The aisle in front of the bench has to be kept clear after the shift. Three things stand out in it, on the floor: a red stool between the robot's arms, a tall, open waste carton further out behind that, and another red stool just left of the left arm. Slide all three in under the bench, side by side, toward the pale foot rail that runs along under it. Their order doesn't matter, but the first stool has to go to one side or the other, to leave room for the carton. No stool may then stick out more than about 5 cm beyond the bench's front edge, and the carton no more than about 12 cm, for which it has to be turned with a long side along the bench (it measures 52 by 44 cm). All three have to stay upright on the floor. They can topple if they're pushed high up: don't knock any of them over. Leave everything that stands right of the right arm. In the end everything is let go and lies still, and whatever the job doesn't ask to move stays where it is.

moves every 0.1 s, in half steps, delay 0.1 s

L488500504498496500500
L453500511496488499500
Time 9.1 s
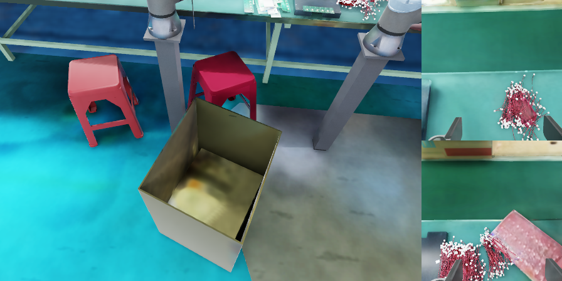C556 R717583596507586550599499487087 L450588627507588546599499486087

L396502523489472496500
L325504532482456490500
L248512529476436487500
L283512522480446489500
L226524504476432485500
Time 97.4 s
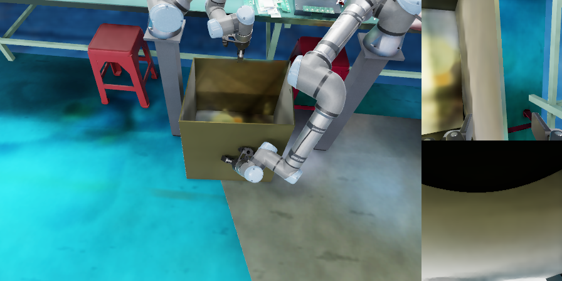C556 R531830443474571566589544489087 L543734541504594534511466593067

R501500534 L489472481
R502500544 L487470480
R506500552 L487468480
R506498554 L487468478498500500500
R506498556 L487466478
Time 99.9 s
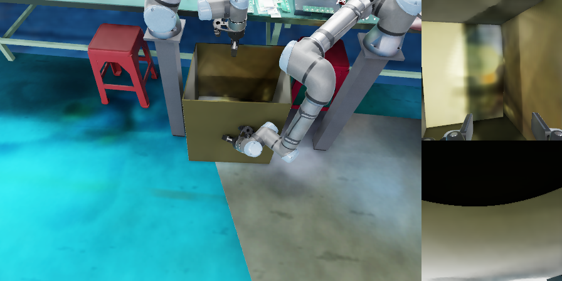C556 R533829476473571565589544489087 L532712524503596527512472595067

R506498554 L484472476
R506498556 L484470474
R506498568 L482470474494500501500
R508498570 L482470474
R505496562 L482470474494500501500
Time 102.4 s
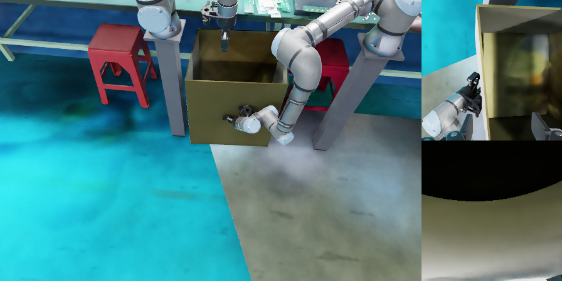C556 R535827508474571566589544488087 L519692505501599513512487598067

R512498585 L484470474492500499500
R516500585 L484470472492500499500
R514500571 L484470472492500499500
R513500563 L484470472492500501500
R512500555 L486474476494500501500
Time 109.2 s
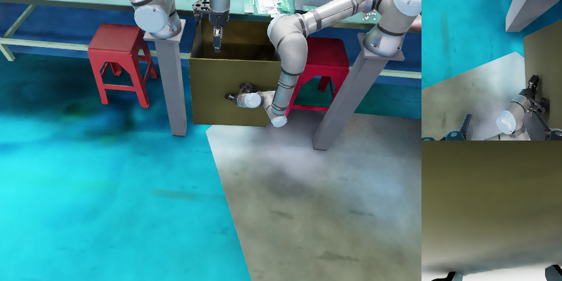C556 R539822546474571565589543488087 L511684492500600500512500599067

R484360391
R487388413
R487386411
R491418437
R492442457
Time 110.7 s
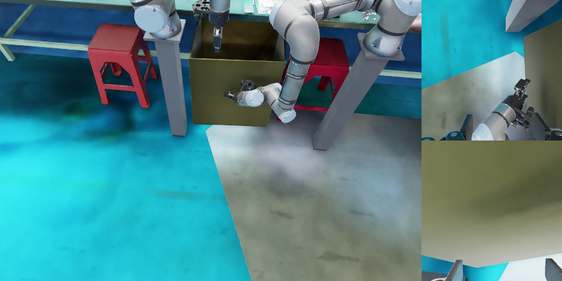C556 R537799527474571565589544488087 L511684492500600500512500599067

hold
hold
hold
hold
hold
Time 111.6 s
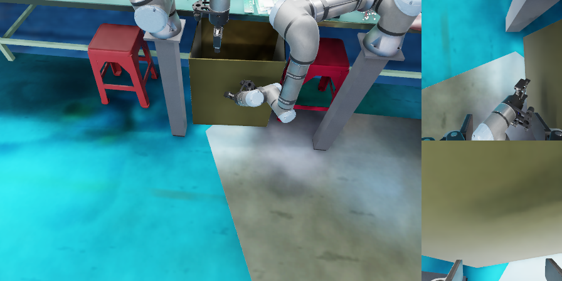C556 R537799527474571565589544488087 L511684492500600500512500599067

done
